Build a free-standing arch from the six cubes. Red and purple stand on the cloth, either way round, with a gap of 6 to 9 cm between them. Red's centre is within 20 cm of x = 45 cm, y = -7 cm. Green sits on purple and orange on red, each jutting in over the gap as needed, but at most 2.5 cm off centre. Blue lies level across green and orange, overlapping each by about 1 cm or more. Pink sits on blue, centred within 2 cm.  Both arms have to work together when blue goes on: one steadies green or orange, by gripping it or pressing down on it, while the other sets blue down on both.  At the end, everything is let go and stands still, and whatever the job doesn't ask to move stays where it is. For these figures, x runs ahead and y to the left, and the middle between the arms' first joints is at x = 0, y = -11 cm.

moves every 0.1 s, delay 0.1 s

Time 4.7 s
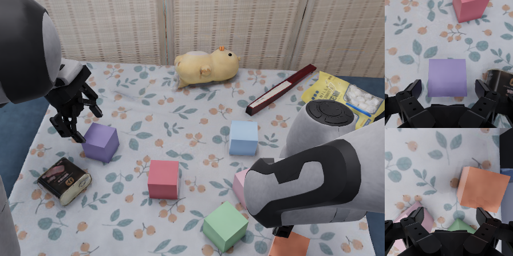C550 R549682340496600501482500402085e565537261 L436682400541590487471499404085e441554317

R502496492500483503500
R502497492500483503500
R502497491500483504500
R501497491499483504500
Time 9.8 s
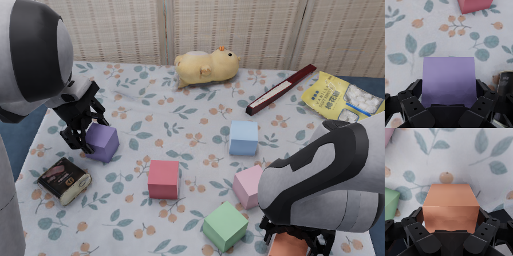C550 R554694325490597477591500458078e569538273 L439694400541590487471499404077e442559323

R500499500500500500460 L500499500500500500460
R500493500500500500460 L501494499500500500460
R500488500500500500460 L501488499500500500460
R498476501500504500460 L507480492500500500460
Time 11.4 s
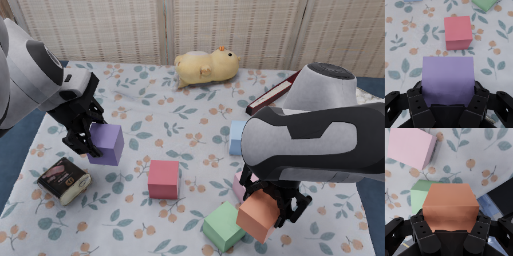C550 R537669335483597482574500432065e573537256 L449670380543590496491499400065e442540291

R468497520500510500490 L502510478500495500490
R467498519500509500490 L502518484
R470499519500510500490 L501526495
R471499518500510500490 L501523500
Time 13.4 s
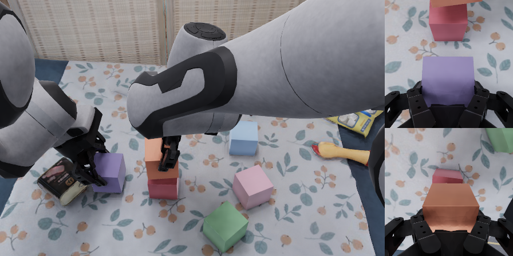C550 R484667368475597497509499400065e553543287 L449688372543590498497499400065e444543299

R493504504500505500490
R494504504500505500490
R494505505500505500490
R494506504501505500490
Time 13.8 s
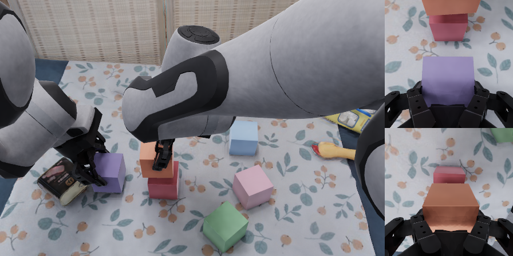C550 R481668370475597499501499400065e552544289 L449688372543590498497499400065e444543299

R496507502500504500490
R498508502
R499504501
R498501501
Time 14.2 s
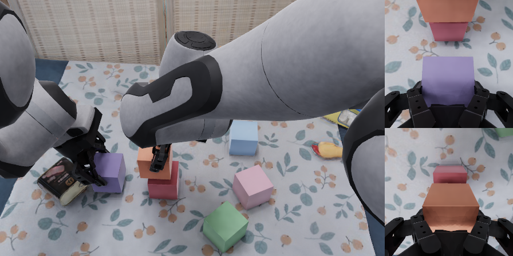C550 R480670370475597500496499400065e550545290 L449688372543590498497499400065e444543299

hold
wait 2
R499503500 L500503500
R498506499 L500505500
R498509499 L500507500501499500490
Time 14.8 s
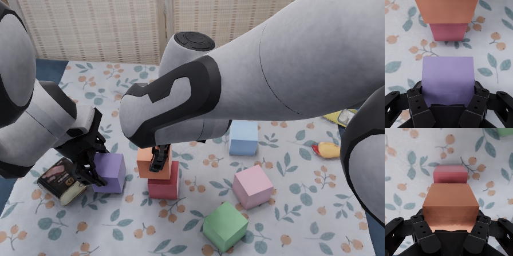C550 R480671370475597500496499400065e550545291 L449689372543590498497499400065e444544300

R498509499 L499507500
R499507500 L499507499
R500507501 L500508499
R500507500 L500507501
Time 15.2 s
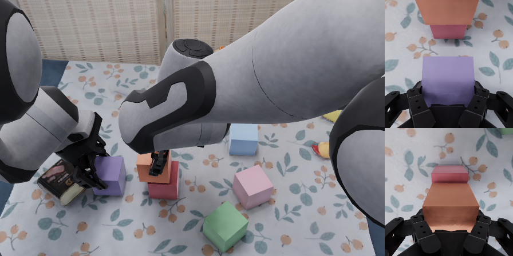C550 R479674370475597500496499400065e549546292 L449692372543590499497500400065e444545302

R500508500 L500507501
R499504500 L499504501
hold
hold
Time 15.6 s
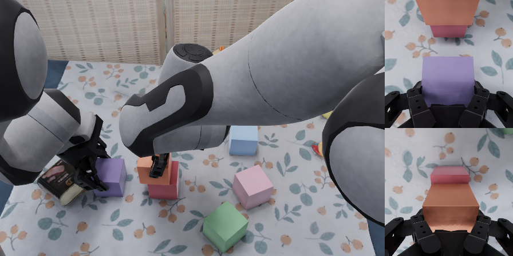C550 R479676370475597500496500400065e548547293 L449693372544590499498500400065e444545304

hold
R500501500500499500520 L500501500500500501521
R500501500500499500520 L500501500500500501521
R500494501500500500520 L498495500500500500521
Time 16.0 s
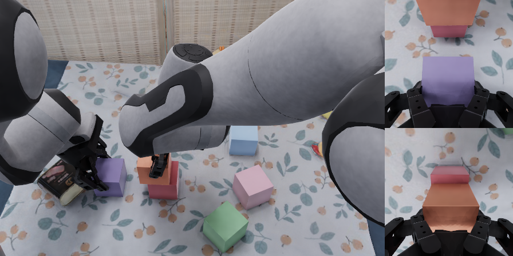C550 R479676370475597500497500400068e548547293 L449694372543590499498500400068e444545303

R500487501500500500515 L498487499500500500514
R501475500500500500506 L495474499500500500506
R503470498 L494466498
R510476503 L495463497499503499500
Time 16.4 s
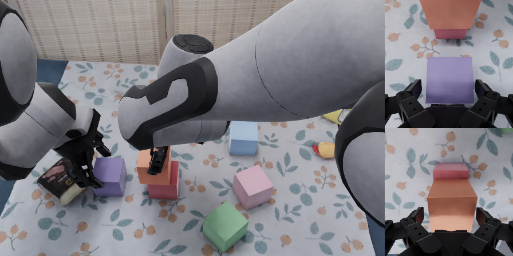C550 R479670371474597501497500400085e550545291 L448687373543590499497501400085e443543299

R517486508 L496464497499505499500
R518493510 L497470498499504499500
R518496510 L499469498499504499500
R519497510500500499500 L501466496499505499500
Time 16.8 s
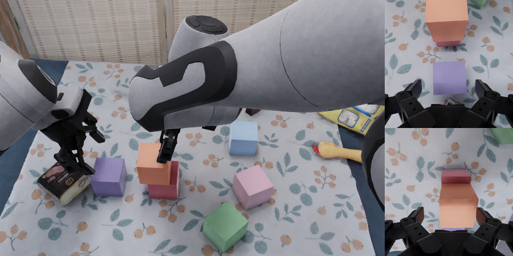C550 R485664374474597501496500400085e553543288 L446673373544590497492501400085e441540288

R519501509 L501469497499504499500
R521503511 L511477493499505499500
R522505513 L522485489499507499500
R527507516499500499500 L532489488500507499500
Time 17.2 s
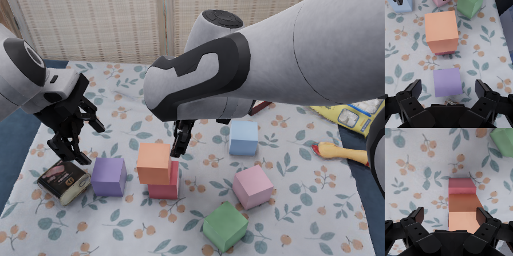C550 R493665378475597501496500400085e555543289 L449663371546589492483500401085e441538280

R528507517 L532492487500506499500
R524506515 L531499485499506498500
R525506515500500499500 L533501486499507498500
R526507516 L533502487499507498500
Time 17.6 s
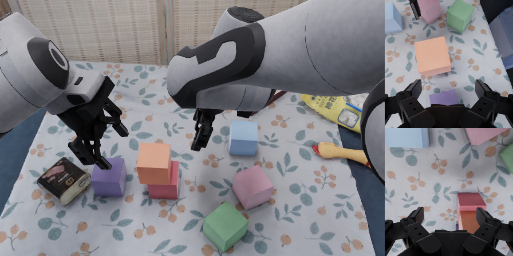C550 R504668385476597501495500400085e556545293 L463660366547588487473500404085e442537276

R526507516 L532503487500507499500
R525507516500500499500 L531504487500506498500
R525506515 L532504487500506498500
R525506516 L532504487499507499500
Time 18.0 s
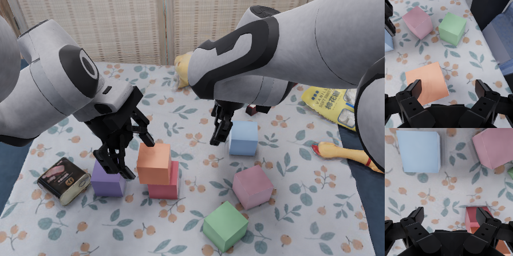C550 R515671392477597501495500400085e558546297 L477662360547586481463500407085e444537276

R526507516499500499500 L532504488499507499500
R525507516 L533504489499506499500
R523507515 L532504489500506498500
R520507512 L532504489500507498500
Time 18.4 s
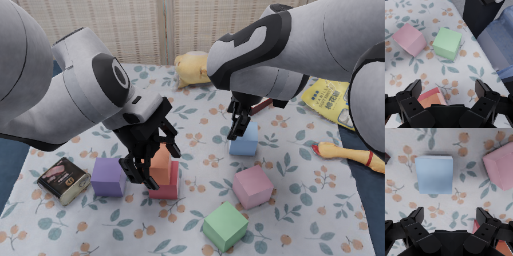C550 R526674399478598501494500400085e559549302 L490664355547585475453500411085e446537277

R517507509500500499500 L531505488499507499500
R511506507 L531507489499506499500
R508504506 L532508490499506499500
R508504505 L528511490499507499500
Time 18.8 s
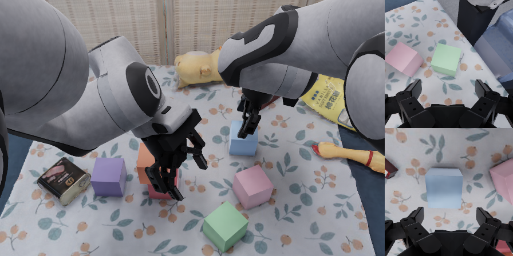C550 R532677402478598501494500400085e560550305 L504666350546584469444500417085e450538281

R508504504500500499500 L525512491499507499500
R505505503 L519512494499506498500
R504505503 L514512495499506498500
R505505503 L509510497499506499500
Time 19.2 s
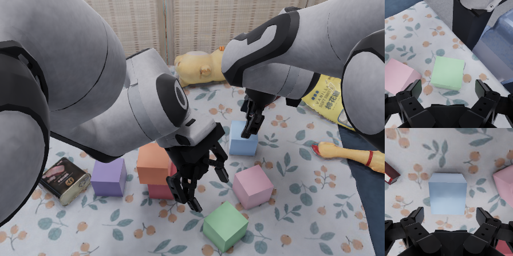C550 R534679404479598501494500400085e561552307 L513672346544582463436500423085e454540287

R505505503 L507509498499506499500
R503506502 L505507498499505499500
R501507501 L502507499499505500500
R501503500 L501506499499504500500
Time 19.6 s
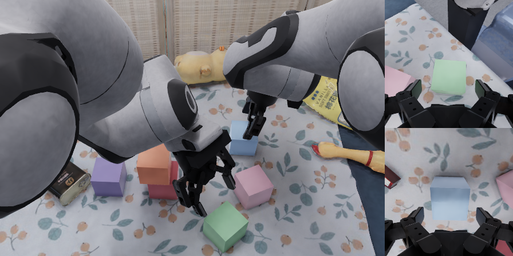C550 R536682405479598501494500400085e561553309 L516676345542581459430500428085e457542292

L502505499499504500500
L501506499500504500500
L501506499500504500500
L501506499
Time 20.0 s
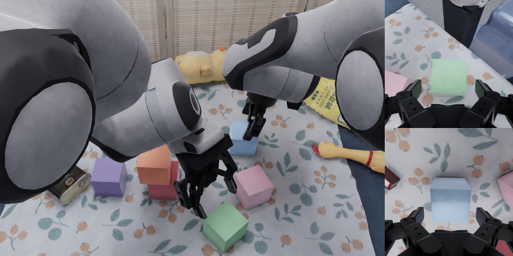C550 R536683405479598501494500400085e560553309 L517679344540580456426500432085e458543296

L500506499499502500500
L499504500
hold
L499498500
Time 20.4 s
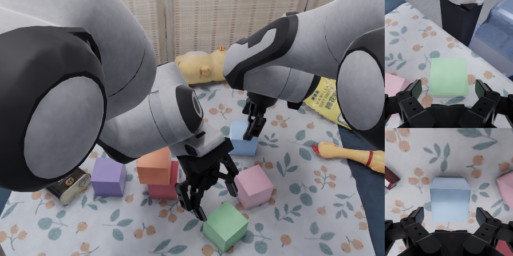C550 R536682405479598501494500400085e561553309 L517681344540580454425500434085e460544298

L499498499
L499498499
hold
hold
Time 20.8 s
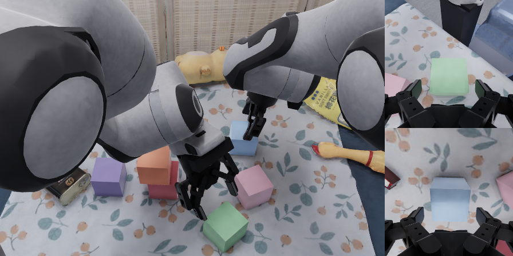C550 R536682405479598501494500400085e560553309 L517681344539580454425500434085e460544298

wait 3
R500506500500500499500 L501505498
R500512500 L502509497
R500516501 L504513497
R499515502 L505513498
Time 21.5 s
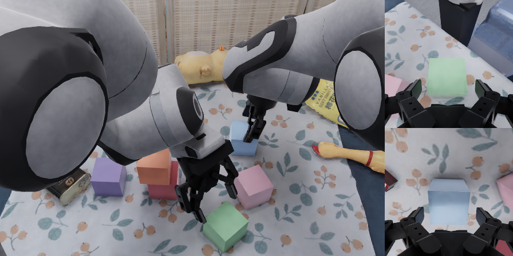C550 R536685404480598501494499400085e560554310 L517683343539580454425499434085e460544298

R498510503 L505512498
R498508503 L504512498
R499509502 L504511498
R499509501 L504510498
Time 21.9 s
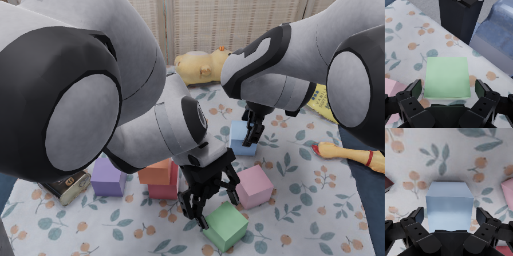C550 R536689404480598501494499400085e560556312 L519687342539580454425499434085e462546301

R499508502 L504508499
R499508502 L503508499
R499508502 L503508499
R498509502 L503508499
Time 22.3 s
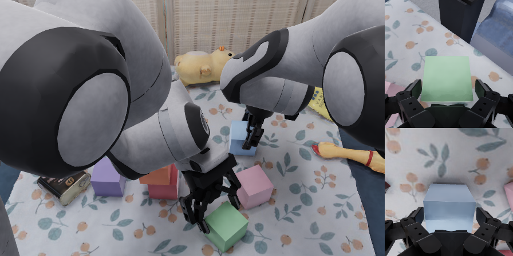C550 R537692404480598501494499400085e559557314 L519690341539580454425499434085e463547303

R498505502 L504508499
R499502502 L504508499
R499500502 L503505500
L502502501
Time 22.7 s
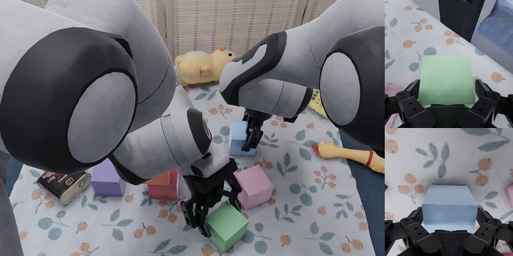C550 R536694405480598501494500400085e559558315 L520693340539580454425499434085e464548305

L501500502
hold
hold
hold
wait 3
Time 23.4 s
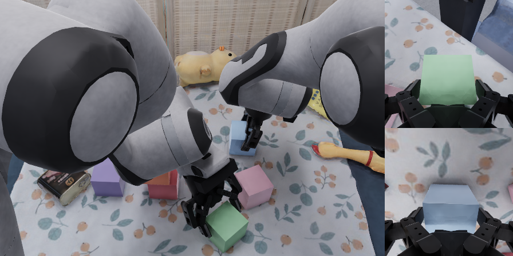C550 R536694405480598501494500400085e559558315 L520693340539580454425499434085e464549305

R501500500500501500460 L500500500500499500460
R500500500500501500460 L500500500500499500460
R500500500500500500460 L500500499500500500460
R500500500500500500460 L500500499500500500460
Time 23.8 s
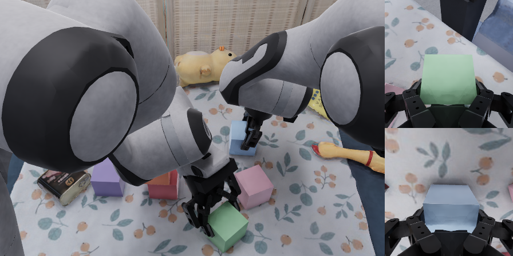C550 R536694405480598501493500400069e559558315 L520693341540580455425500434069e464548305

R500500499500500499460 L500494499500500500460
R500500499500500499460 L500488499500500500460
R500500499500500500460 L499474500500497500460
L499466500500495500490
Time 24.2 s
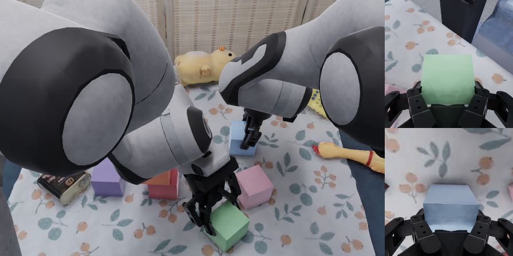C550 R536694405480598501494500400065e559558315 L521690341540580455426500433065e463547302

L496463500500495500490
L494465500500496501490
L494473501500497501490
L490473502499496500490
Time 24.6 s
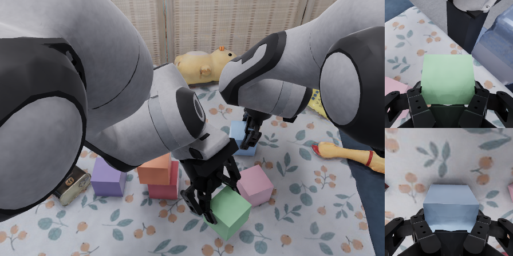C550 R536694405480598501493500400065e559558315 L520676341543580459430500428065e457541291

L486472503499495500490
L486473504500497500490
L484475505500497500490
L481478507499495500490
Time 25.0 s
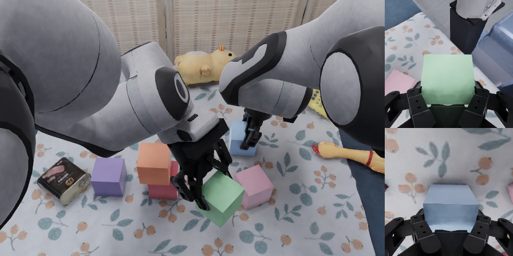C550 R536694405480598501494500400065e559558315 L515665344545580461435500424065e452539282

L482484506499496500490
R500494500 L481485505500497500490
R500488500 L481487507500496501490
R500475500 L472485512500494500490
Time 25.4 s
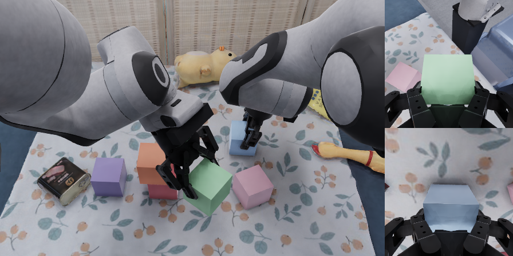C550 R536693405480598501494500400065e560557314 L507658347548580464439500420065e449538277

R500468500 L469485511499494500490
R498464499 L474489509499495500490
R495465497 L479490508500496500490
R494472496 L484491507500497500490
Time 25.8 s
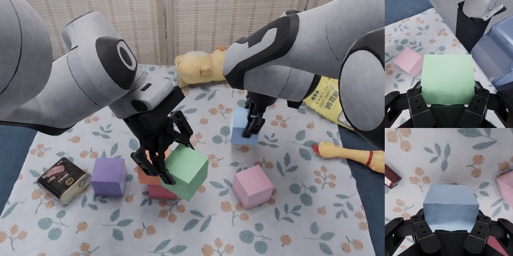C550 R535680405479598502494500400065e561552307 L496654352551580468447500416065e446537274

R491473494 L482491507499497500490
R488473493 L480491508499496500490
R486474493 L481491507500496500490
R482476491 L479490507500496500490
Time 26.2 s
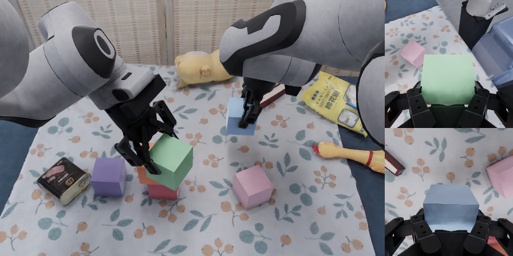C550 R531668403480598502494500400065e561548301 L488650356553580471452500413065e444537273

R479480489 L477489509500495500490
R485487492 L482492507499497500490
R484489491500499499490 L482492506499497500490
R481490489 L480491509500496500490
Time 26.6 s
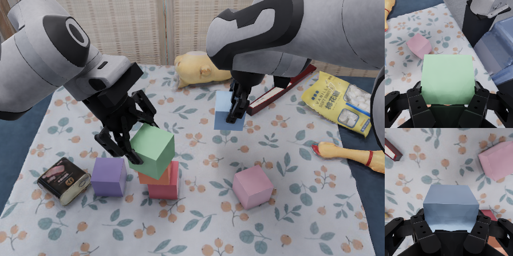C550 R524661399480598501494500400065e560545295 L480647360554580474457500410065e443537272

R470487485 L470488513500494500490
R468486484 L469487511499495500490
R473491485 L473492511499495500490
R473491486 L472496513500495500490
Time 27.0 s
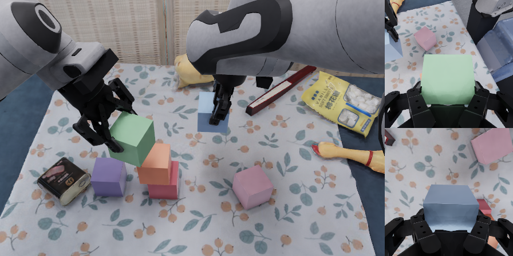C550 R512656393480598501495500400065e559543291 L468643365556580479465500406065e442537272

R471490485 L471504512500495500490
R471489485 L473509512499495500490
R472490486 L480519509499495499490
R471491486 L484526508500494499490
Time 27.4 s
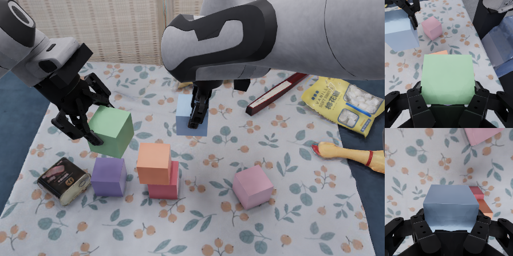C550 R500652387480598501495500400065e558542288 L457646370557580483472499404065e440538277

R471490486 L491529505501494500490
R471490486 L496528503501494500490
R472489486499499500490 L500523502500494499490
R472490486 L501519501500495499490
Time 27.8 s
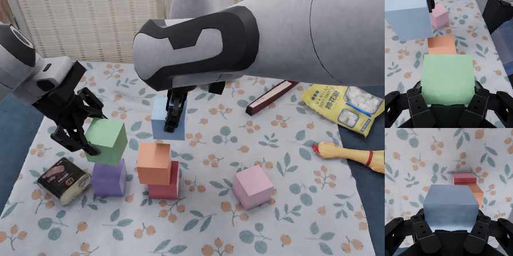C550 R487649381480598501496500400065e556542285 L453657372559580488481499402065e440539283

R473490487 L500514501500495500490
R473492487 L500511501501495500490
R478494489 L501509500501496500490
R483496492 L502508500500496500490
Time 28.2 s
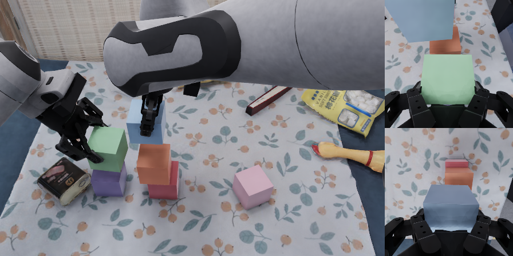C550 R476645375480598500496500400065e554542284 L453664372560580493488500401065e440539286

R487498496 L502507501500497500490
R488499496 L501507501500497500490
R490500496 L501507501500497500490
R491500497 L501507500500497500490
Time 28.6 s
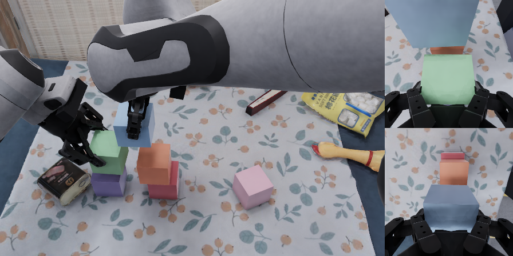C550 R470644372480598500496500400065e553542284 L453667372560580495493499400065e440539287

R492501498 L501507501
R492502498 L501507501
R493503498 L501504501
R494504499
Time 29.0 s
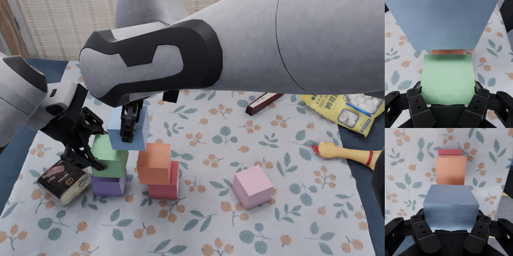C550 R468645371480598500496499400065e552543285 L453670372560580496495499400065e441540289

R496505500 L501498501
R497506500 L501498501
R498504501
R498501501
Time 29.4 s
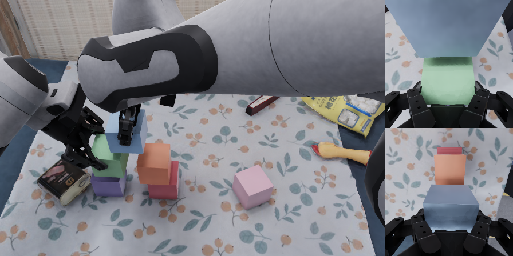C550 R467647370480598500496499400065e551543286 L453670372560580497495499400065e441540289

R498499501
R498499501
hold
hold
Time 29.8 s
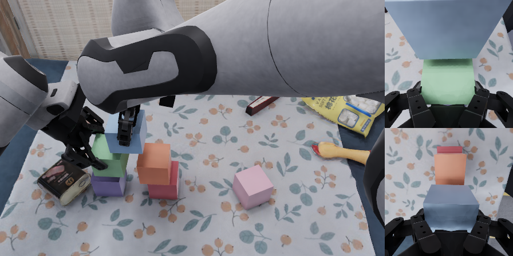C550 R466647371480598500496500400065e551543286 L453670372560580497495499400065e441540289

hold
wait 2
R500503500 L500503500500499500490
R500506500 L500505500
R500508500 L500508500
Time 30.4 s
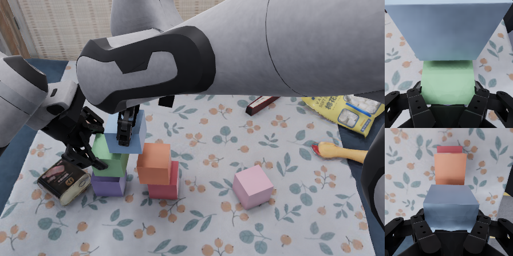C550 R466648371480598500496499400065e551543286 L453670372560580497496499400065e441540289

R500507500 L500508500501499500490
R500506500 L500508501
R500507500 L500508500
R500508501 L500508500
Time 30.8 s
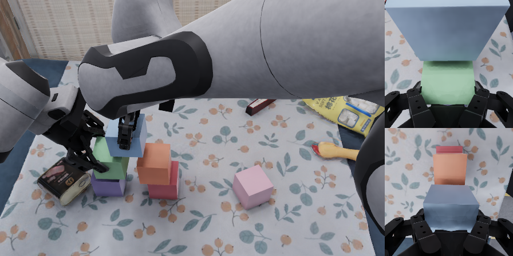C550 R466651371480598500496499400065e550544287 L453672372560580498497500400065e441540290

R500508500 L500508501
R500504500 L500507501
L500507501
L500505501
